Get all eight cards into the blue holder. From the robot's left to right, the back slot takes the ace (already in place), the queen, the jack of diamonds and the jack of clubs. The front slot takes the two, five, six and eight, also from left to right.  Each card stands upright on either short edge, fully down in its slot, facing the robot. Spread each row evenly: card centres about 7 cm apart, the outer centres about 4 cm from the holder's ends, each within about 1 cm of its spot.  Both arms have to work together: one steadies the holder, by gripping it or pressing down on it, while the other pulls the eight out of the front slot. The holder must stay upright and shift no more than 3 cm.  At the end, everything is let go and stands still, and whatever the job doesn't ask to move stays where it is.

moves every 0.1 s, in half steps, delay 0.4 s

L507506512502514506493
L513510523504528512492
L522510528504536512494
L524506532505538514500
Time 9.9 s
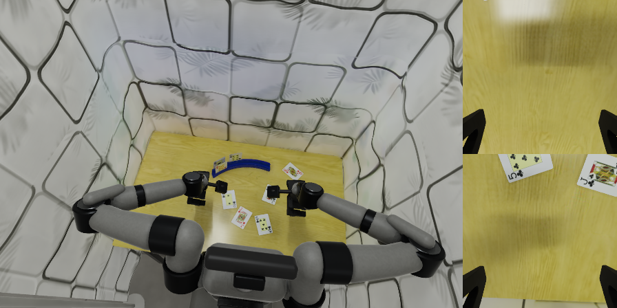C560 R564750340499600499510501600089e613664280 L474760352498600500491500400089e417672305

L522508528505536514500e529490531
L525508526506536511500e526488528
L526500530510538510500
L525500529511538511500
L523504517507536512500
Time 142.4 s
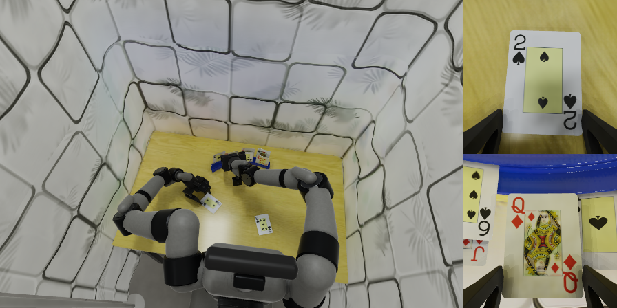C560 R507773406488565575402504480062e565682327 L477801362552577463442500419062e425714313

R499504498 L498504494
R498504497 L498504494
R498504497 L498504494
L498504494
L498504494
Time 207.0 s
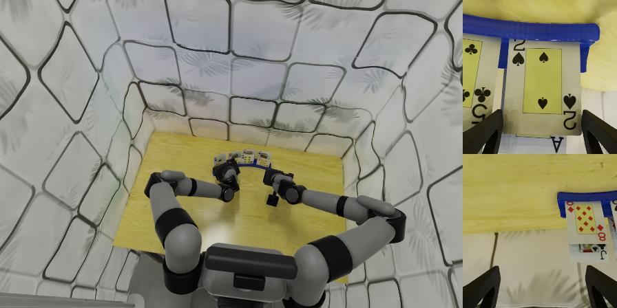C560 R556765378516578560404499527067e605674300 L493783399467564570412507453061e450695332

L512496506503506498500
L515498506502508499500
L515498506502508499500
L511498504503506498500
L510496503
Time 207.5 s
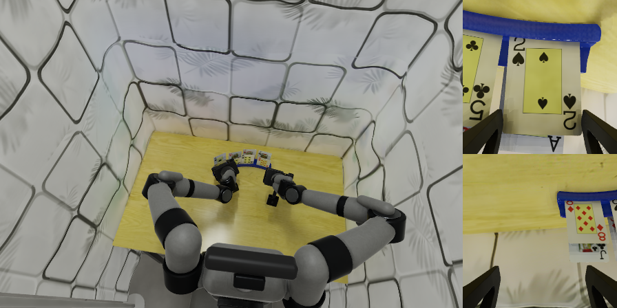C560 R556765378516578560404499527067e605674300 L494783399470563571411509455061e449695332

L510498503
L508498501
L508498501
L507498502
L506498501
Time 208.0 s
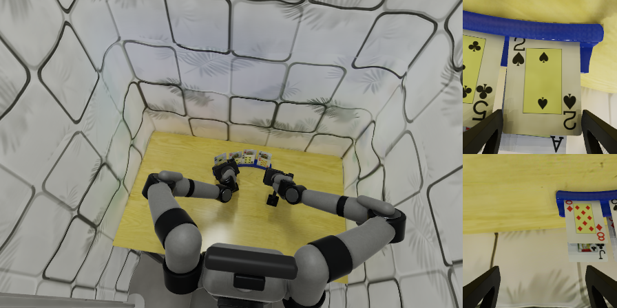C560 R556765378516578560404499527067e605674300 L494783399471563572411509456061e449695332

hold
hold
R514522512497498512460
R530544525496496524460
R541554524493498523460
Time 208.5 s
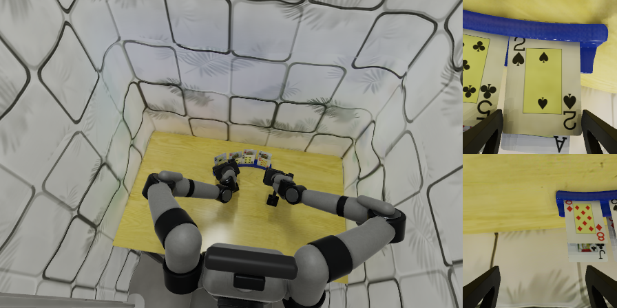C560 R556765378516578560404499527067e605674300 L495783400473563573410510457061e449695332

R533560520490498526469
R520560530490496530484
R518552529492496526500
R505554529494496528500
R494556538493496531500
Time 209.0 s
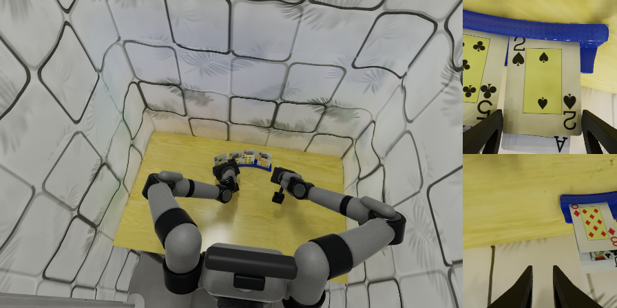C560 R562773383502582557404485525000e606679301 L495783400473563573410510458061e449695332

R489552539494496528500
R484550538494496528500
R476548544495494529500
R473544544497496525500
R472536526496496518500
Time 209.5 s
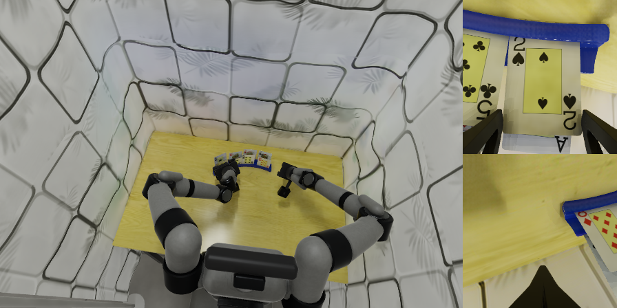C560 R567786395480582553411463524000e601691307 L495783400473563573410510458061e449695332

R469536506497496510500
R470532498
R475530494
R482524499
R488514501
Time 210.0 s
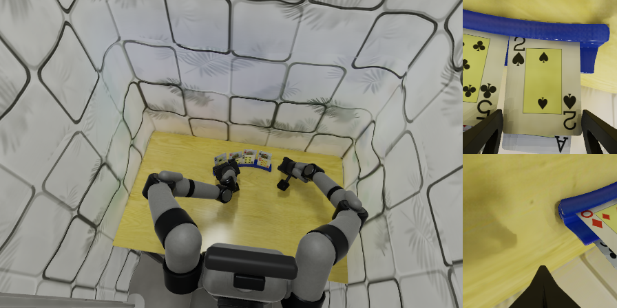C560 R565794404468580551416451524000e594701314 L495783400473563573410510458061e449695332

R487510500
R486510501
R487512500
R487510500
R486506501
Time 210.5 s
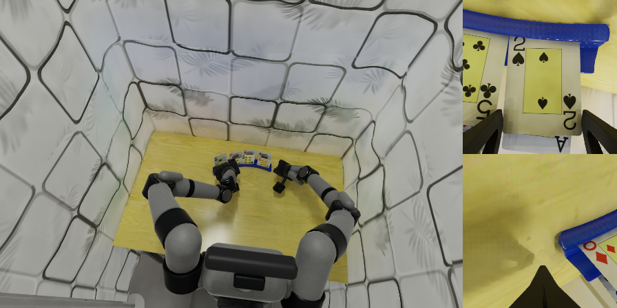C560 R561799403467580550416451524000e591705315 L495783400473563573410510458061e449695332

R486504501
R487504500
R492504499
R493504498
R493502498
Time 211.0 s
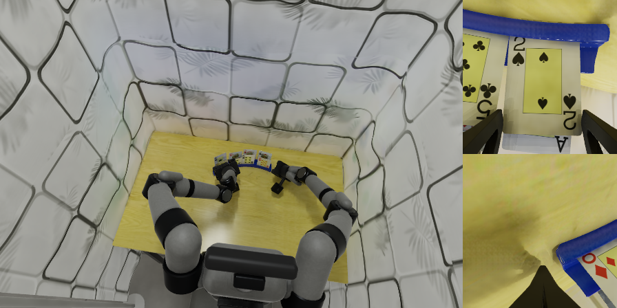C560 R560801403467580551416451523000e590706315 L495783400473563573410510458061e449695332

R494502499
R496502501
R496504498
R494502499
hold
hold
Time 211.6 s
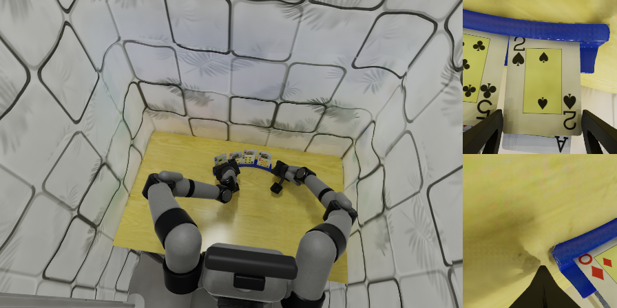C560 R559801403467580551416450523000e590706315 L495783400473563573410510458061e449695332

hold
hold
hold
R497500500
R494500499
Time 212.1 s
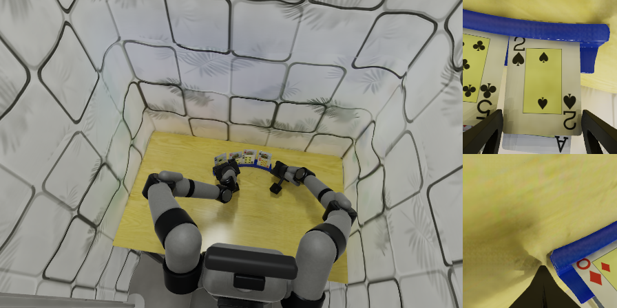C560 R558801403467579551416450523000e590706315 L495783400473563573410510458061e449695332

R494500499
R492500499 L501500502497500500500
R494500499 L504498502
L505500504498502501500
R502504499 L504504499
R502504499 L507502499497504500500
R500502497 L506502501
L504502502500504500500
R503502498
